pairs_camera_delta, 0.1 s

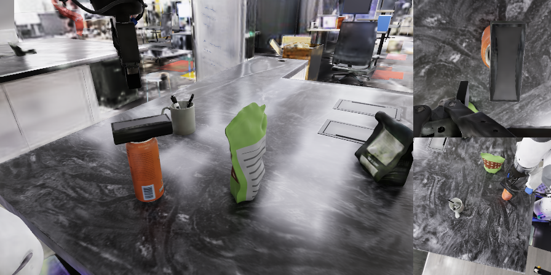R -142 -105 496, 3 88 47, -36 -43 83, 89. Camera 409, -3 -88 -47

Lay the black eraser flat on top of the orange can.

done
